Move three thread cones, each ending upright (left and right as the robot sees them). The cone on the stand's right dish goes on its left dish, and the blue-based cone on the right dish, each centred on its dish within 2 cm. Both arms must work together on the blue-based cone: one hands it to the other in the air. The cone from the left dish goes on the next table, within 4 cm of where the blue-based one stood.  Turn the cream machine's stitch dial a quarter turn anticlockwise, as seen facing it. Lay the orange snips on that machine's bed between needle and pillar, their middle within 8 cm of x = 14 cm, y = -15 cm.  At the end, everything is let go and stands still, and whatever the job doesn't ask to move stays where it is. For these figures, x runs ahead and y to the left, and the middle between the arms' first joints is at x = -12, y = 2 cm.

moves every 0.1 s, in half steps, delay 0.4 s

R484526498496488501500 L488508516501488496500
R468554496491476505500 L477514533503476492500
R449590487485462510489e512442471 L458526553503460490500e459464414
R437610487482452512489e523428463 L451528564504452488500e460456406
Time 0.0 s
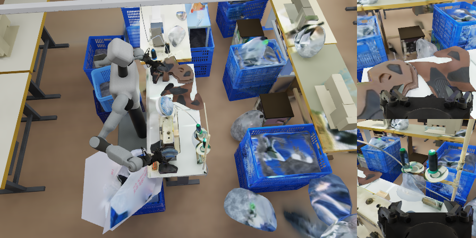C562 R474946414566559547557502418090e344922424 L456985636578560482479499402090e310939623

R426628484480446515484 L438538568504448488495
R424632484480444515490 L440540573504444486495
R423632485479444517487e566416457 L440542573502442486494e494482423
R419634485477444517491 L442540573502444484500e488474482
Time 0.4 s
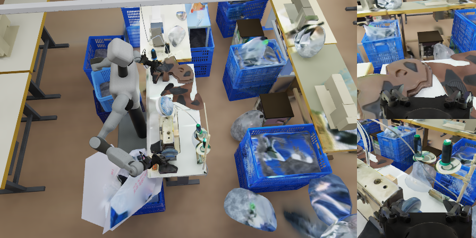C562 R464961413551566555576495435081e347915421 L449988647584554506505504400090e306936609

R423628485478446515487 L438544570504446486500
R429622488480448513491e570470475 L438546570504446486500
R445598492484456512491e565468479 L442542571504444484500e513526508
R448580495486464512495 L442544571504444484500e520540517
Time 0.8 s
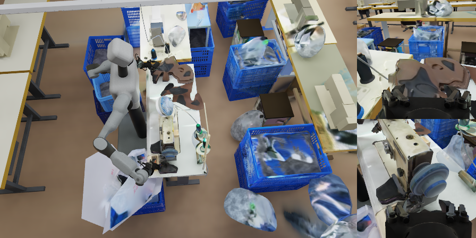C562 R448987411522578559596494472066e357902413 L437994664580543542545504411083e304933593

R472542496493482507500 L447542565504448486494
R490512501 L449540566502450486494
L458532555502458488495e532552515
Re510484497 L468526544503466490500e526540528
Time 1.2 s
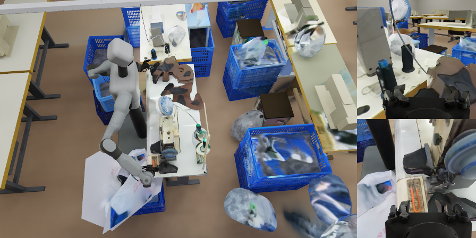C562 R436999408499586551600499504055e367898409 L423999681560532573577501436083e306937593

Re510484497 L487514520503484494500
L499508504
hold
hold
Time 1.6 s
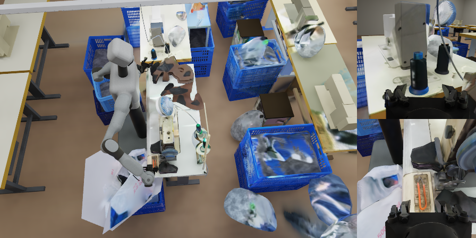C562 R435999409497586551600500505054e370897409 L413999692537526589593495463077e311945593

hold
hold
hold
hold
hold
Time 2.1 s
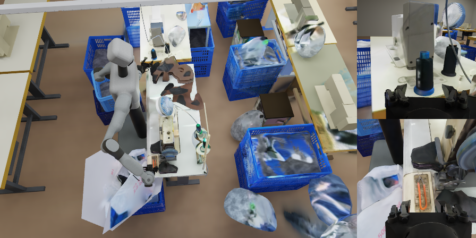C562 R434999409496586551600501506054e371895409 L412999693535525590593494465077e312947595

R503518510500498498500 L508506515
R503538523500494498500 L516512532
R497562540500490502500 L525516554498500500500e513514583
R499574552502490502500 L527520566e516514603
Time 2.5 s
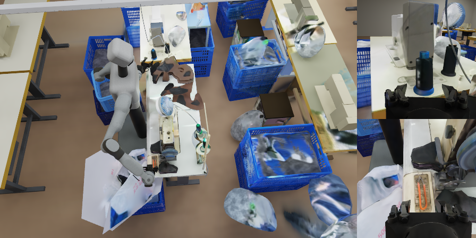C562 R434999409496586551600501506054e371895408 L413999693535525590593494465077e313948597

R496576556502490502500 L531518569
R491574549500492502500 L525522566
R492560543 L518516559e524510562
R489548535 L513512550e518502561
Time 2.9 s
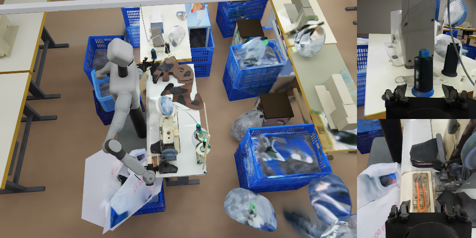C562 R436999414496586550600499509054e376896408 L418999702536526589593493464077e315951606

R491532523 L510510532
R490524515 L507510519
R495512507500500502460 L503504510500500498460
R495506503500500502460 L499502506500500498460
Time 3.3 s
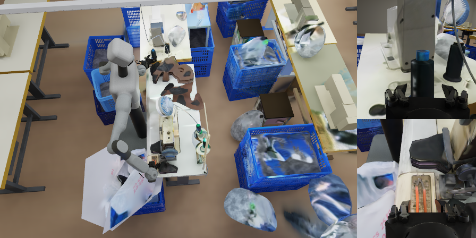C562 R436999422495586550599499512054e384896407 L422999714536526590593493465077e320954618

R496502501500500502460 L497500504500500500460e498492516
R496502501500500502475e492508501 L498500502500500502460e498492516
R496486499500500500488e469510502 L498484500500500502460
R502470500 L496470499500498500460
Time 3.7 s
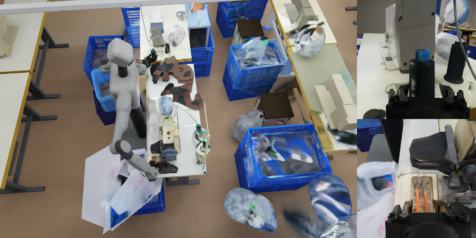C562 R435999424494586550599500513024e387896407 L423999716536526589593493464051e321954622

R502462500 L500458502
R502462500 L500458502
R502476500 L500472500
R502492502 L502486502
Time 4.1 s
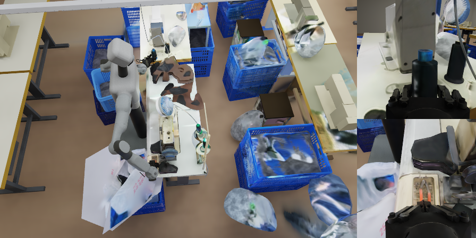C562 R434999424493586550599501513000e384897407 L423999716536527590593493465051e320952624

R498500502 L502496502
L500496502
R496500501 L500496502
R496500501 L500496502
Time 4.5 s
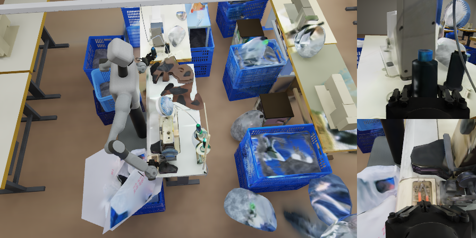C562 R435999424494586550599500513000e378897407 L423999716536526590593492465051e319951624

hold
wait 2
R500502502500500502514
R500502502500500502512
R504504503500500500535
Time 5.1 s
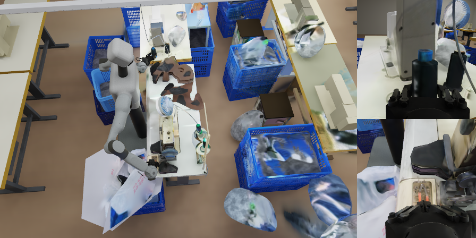C562 R434999424494586550599500513000e377897407 L423999716536526590593493465051e319951624

R504506503500502500527
R504514503500502500529
R506522503500502500515
R504528501500500500509
R504530501
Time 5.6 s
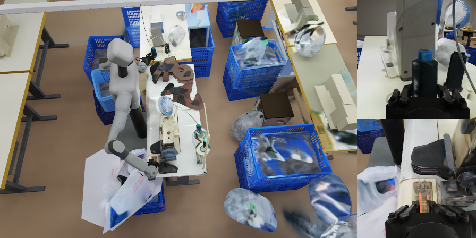C562 R434999425494586551599500512032e378897407 L423999716536526590593493465051e319950624

R502524498e524508499
R500516500e514510500
R504506499
R504502499
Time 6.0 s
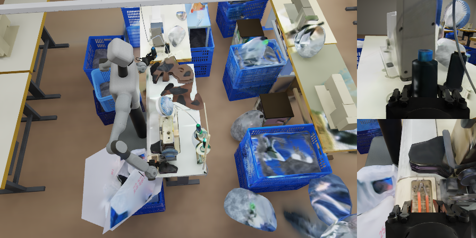C562 R435999425495586551599500511047e382897407 L423999716536526590593493465051e319950624

R504500499
hold
hold
hold
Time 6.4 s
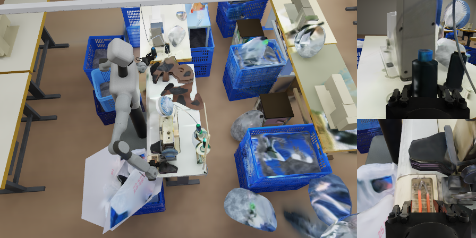C562 R435999425494586551599500511047e385898407 L423999716536526590593493465051e319950624

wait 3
R502502498
R502504498
R500504500500500502460
R498504500500500502460
R494504499500500502463
R494502499500500502476
R494502499500500502476
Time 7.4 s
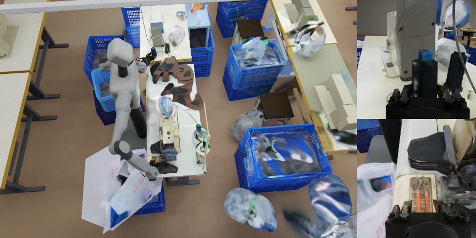C562 R436999425495586551599500511037e386898407 L423999716536526590593493465051e319950624

R494502497500500500476
R494502497
R494502499
R494502499
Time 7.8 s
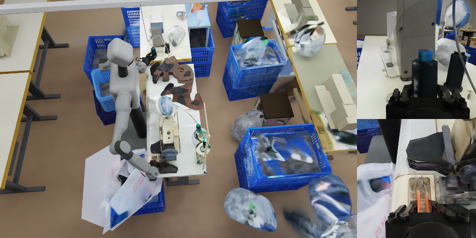C562 R436999425494586551599500511025e387898407 L423999716536526590593493465051e319950624

R494502497
R494502497
R494502499
R494502499
R496502497
R496502497
R496502499
R496502499
R496502497
R496502497
R494494499
R494484499
R500474500
R508468503
R508470503
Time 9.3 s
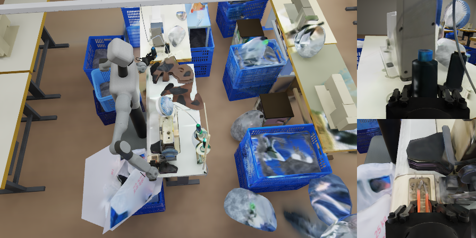C562 R435999425494586551599500512025e385898407 L423999716536526590593493465051e319950624

R506472503
R502484502e473510504
R502492502e484510502
R506498503
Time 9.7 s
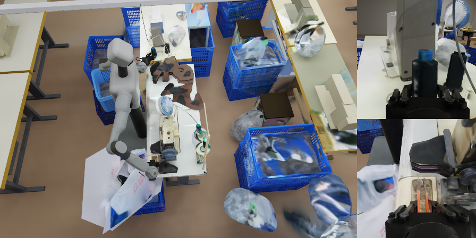C562 R435999425493586551599501512025e380899407 L423999716536526590593493465051e319950624

R504498503
R504498503
R506498503
R504498501
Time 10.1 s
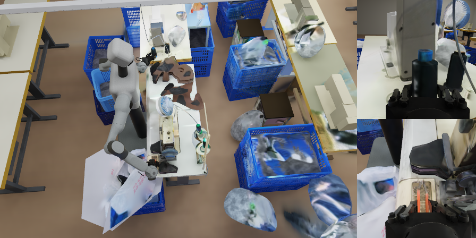C562 R435999425494586551599501511025e374900408 L423999716536526590593493465051e318950624

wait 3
R493484525500510500490 L509482479502508500490
R485470548500520500490 L520462460504516501490
R472460587502532500490 L542448429504526499490
R467458611504540501490 L561444407505532497490
R469464635506544499490 L578452389505536495490
R473474642506548497490e374500568 L584462384505538495490
R478484648506546497490e390506568 L587476381503538494490
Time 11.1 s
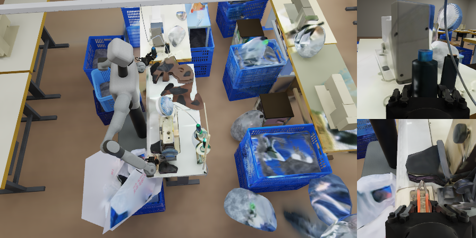C562 R434999433500586550600501498025e363900412 L427999710544524587590494456051e316946624

R483492651508544497490 L587482379503538494490
R493498656508538497490 L587488377501538496490
R497502655508536497490 L589490377501536496490e519524507
R511506653508532497490 L589492377501536496490e524530503
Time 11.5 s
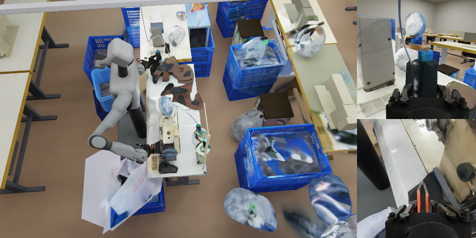C562 R431999459518585549594500465025e341900421 L443993688566519573575494434051e313942626

R522512650506528497490 L587492377501536494490
R547518642506522497490 L587490379501538494490
R564522636506516497490 L587492379501538496490
R578526612505510497490 L585492378500536498490e547542512
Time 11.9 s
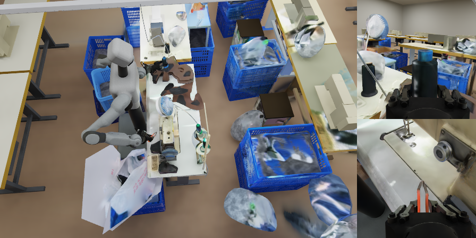C562 R432999487533583545581500441025e331908430 L461991663583517554555493417051e317945630

R578526597505506497490 L584488376501536496490e552546507
R568528566 L580480376501538494490
R555524552e530586545 L577474377501540496490
R538524531e516562543 L573464377499540496490
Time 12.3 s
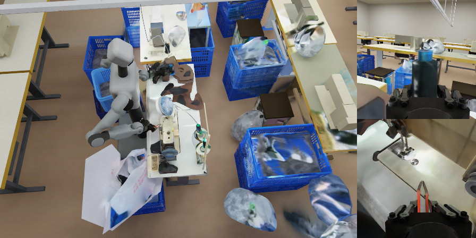C562 R442999511538582542573501432025e334928436 L479989639594514530531493405051e325952634

R527520526 L570456374499540494490e569538515
R514518516 L568454372499542494490e576540508
R507514509 L568454374499542494490
R499510504500502500518e486514530 L569454376499540494490
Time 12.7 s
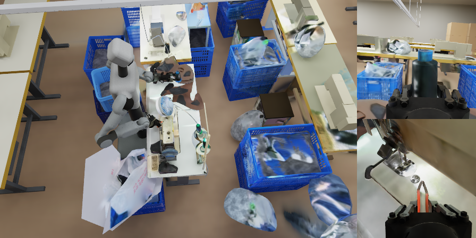C562 R453999521540582542572500431025e341946442 L495985614599512503504493400051e337959637

R496510499500502502519e479512535 L569454376499540494490
R494510499502502502516 L563452375499542496490
R498504498500500502505 L559450377499540496490
R496504497 L551442376501538496490e616528476
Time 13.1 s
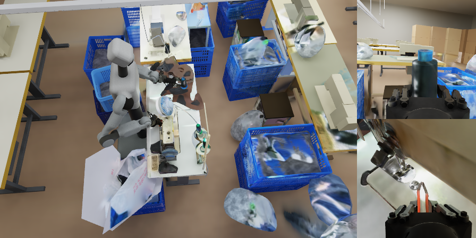C562 R455999523541581542572499431026e342951446 L508976587596508474475492404051e354967640

Re482508532 L544436373500538498490e617522468
Re476510539 L537426374498538498490
L533426373498538498490
L531426373500536498490
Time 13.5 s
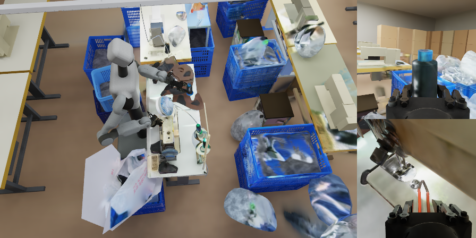C562 R454999523540582542572501430042e340953450 L520967562585507447448493415051e376972639

L529428373500536500490
Re480508540 L526426372506534503490
Re477510547 L524428372509532505490
L515428373515530508490
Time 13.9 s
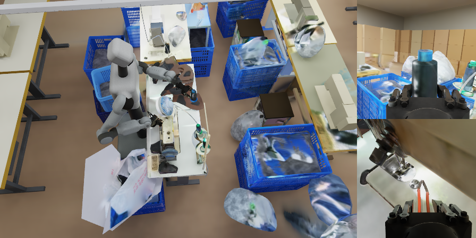C562 R455999523540581542572501430042e338954454 L526953536568506427427493432051e401973633

L513432377521526511490e645412455
L510442398519520509490e628400481
Re483506536 L509454422517516506490
Re485506534 L505486460512508504490
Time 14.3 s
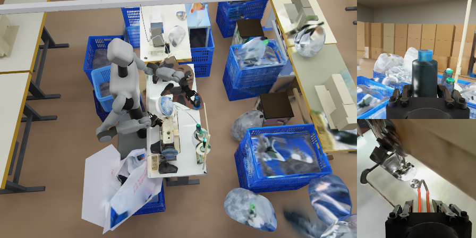C562 R454999523540582542572501430042e336955458 L530940510549514414414493449051e427964624

L508498489
L502508498
hold
hold
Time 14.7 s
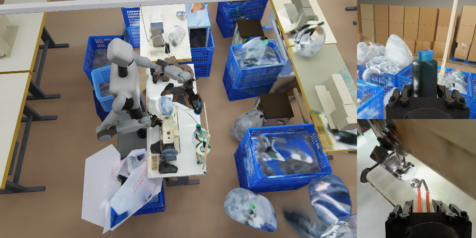C562 R455999523540582542572501430042e335955460 L531929494538525411409493459051e447949621

hold
hold
hold
hold
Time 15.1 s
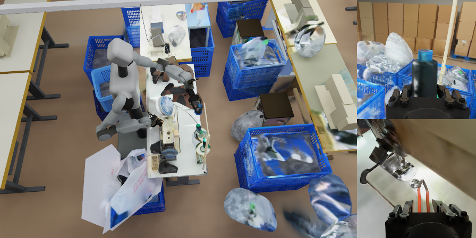C562 R454999523540582542572501430042e335956462 L531931494538526411409493459051e449947621

hold
R487488488
R477478477
R461466462504502499500
R452458451506504499500e438428498
R449460447520512499500
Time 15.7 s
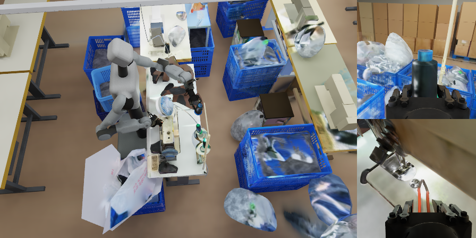C562 R454999522540582542572501430042e332953462 L531931494538526411409493459051e449947621

R454460449535518497500
R455472443547528498500
R459478444557532498500e460436513
R461482444561536496500e476450499
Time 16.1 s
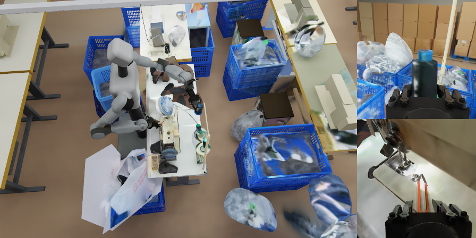C562 R447999516543576548570505429042e324943462 L531931494538526411409493459051e449947621

R457486446561532498500
R462484450563532498500
R470482452563532498500e503502496
R480484457564530505500e511508475
